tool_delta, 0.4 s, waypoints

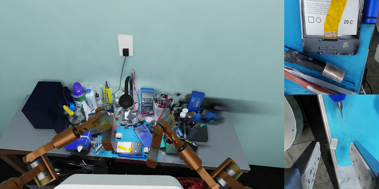R 79 932 405, 0 100 1, 27 -1 96, 26. L -134 904 478, 11 99 1, 1 1 -100, 83. Camera 960, 1 73 68, 100 -2 0

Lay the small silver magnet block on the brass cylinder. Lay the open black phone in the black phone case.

R500500500500500500499 L505503510499499508501
